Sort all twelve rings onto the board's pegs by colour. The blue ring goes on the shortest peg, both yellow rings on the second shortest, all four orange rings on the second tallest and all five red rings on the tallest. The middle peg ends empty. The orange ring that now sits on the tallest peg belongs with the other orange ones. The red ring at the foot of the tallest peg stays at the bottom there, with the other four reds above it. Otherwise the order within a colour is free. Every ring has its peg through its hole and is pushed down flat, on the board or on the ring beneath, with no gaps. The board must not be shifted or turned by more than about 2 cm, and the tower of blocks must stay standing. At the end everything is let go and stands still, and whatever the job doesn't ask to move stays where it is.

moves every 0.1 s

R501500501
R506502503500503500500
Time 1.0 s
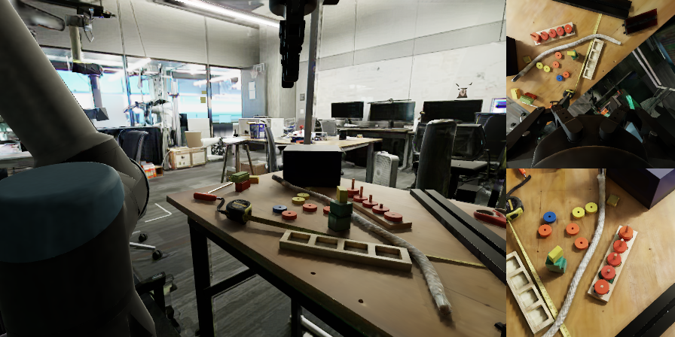C512 R514491363496600499493499400085

R512504507500507500500
R521507513501511500500
R529510518501516500500
R537514524501520500500
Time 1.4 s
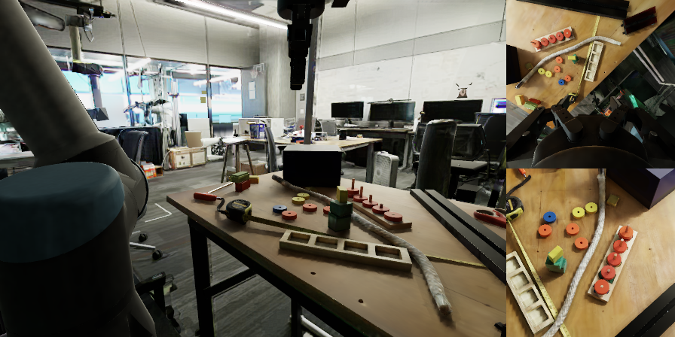C512 R519493365496600500485500401085

R544519530502524500500
R550523535502527500500
R555529540502530500500
R558534545502533500500
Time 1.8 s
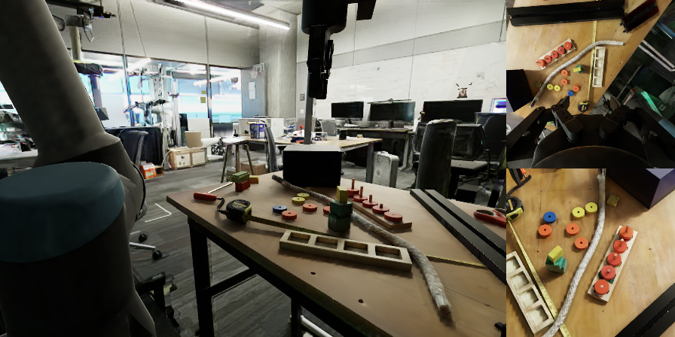C512 R531497373497600502464501407085

R559539549502535500500
R559544552502537501500
R558549555503538501500
R556554556503539502500
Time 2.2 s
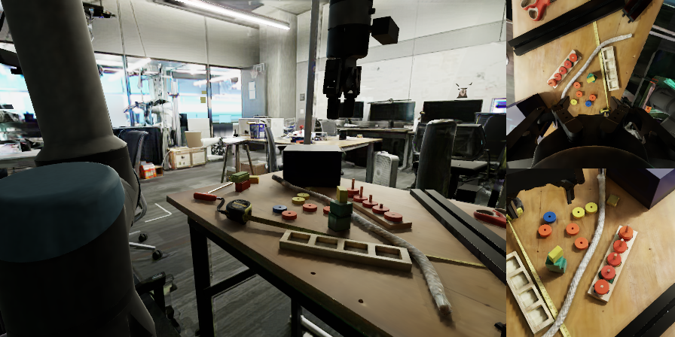C512 R545507385498600505438503422085

R553558557503538502500
R549560557503538503500
R544562555503536503500
R539562553503534503500
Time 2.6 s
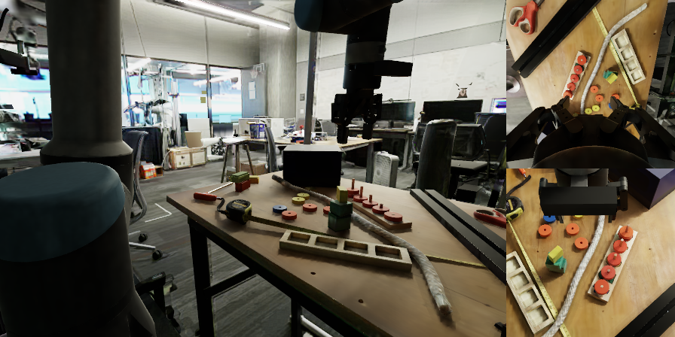C512 R558521398498600508416503445085

R534560550503532503500
R529557546502529503500
R523553540502526503500
R518546534502522503500
